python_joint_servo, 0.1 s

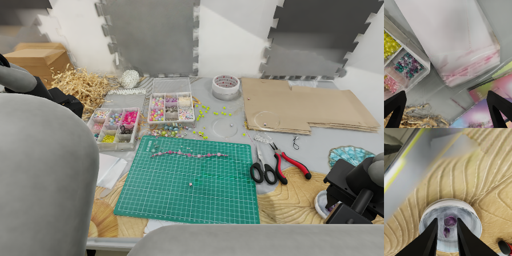R joints -124 98 -131 -134 -17 -14 -67, 215 -230 20, -1 0 -100, 74 67 -1, 21. L joints -33 115 -29 -124 -2 -35 -65, 366 372 74, -1 0 -100, -76 65 1, 89. Torso joints 400. Base. Camera 66 61 404, 70 0 -72, 0 -100 1
right.servo_j([-2.158, 1.713, -2.280, -2.338, -0.291, -0.238, -1.173])
right.gripper.move(0.021)
left.servo_j([-0.577, 2.003, -0.513, -2.171, -0.040, -0.608, -1.134])
left.gripper.move(0.089)
torso.move(0.400)
base.move(0.000, 0.000, 0.000)

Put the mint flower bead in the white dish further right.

right.servo_j([-2.192, 1.756, -2.234, -2.352, -0.242, -0.263, -1.253])
